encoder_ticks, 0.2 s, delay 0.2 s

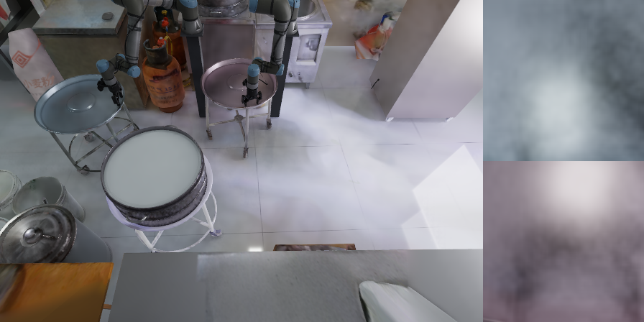R joints 74 -155 -110 -3 90 146, -472 -83 -203, 0 0 -100, 31 -95 0, 87. L joints 53 -157 -84 -29 92 50, -467 858 -173, 0 -1 -100, 100 5 0, 88. Camera -1945 28 1188, 57 -2 -82, -1 -100 1
2895,284,799,2009,3073,3711,87,2653,264,1090,1714,3092,2616,88

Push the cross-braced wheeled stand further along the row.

2895,284,799,2008,3073,3711,87,2654,267,1085,1717,3092,2617,88
